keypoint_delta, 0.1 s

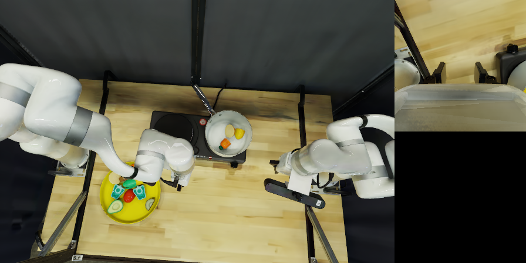R 316 882 137, 0 100 0, -94 0 33, 46. L -33 928 132, 3 100 -7, -28 -6 -96, 42. Camera 1084, 1 95 31, 100 -1 0

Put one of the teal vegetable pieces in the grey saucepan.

R500500500504500499495500501 L432520473476502511517498501
